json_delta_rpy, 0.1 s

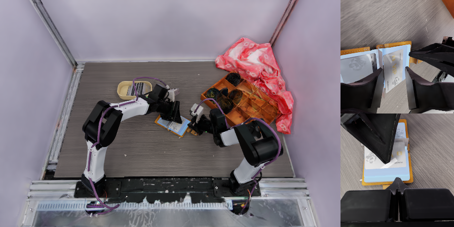R 306 -114 22, 50 75 -43, 83 -55 0, 0. L 328 -52 30, 11 -69 -71, -43 -68 59, 41. Camera -158 -29 966, 49 1 -87, -1 -100 -2

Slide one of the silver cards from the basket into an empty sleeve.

{"left": {"position": {"x": -0.9, "y": -1.3, "z": -1.2}, "rotation": {"roll": 1.3, "pitch": -1.2, "yaw": 0.1}, "grip": 0.48}}
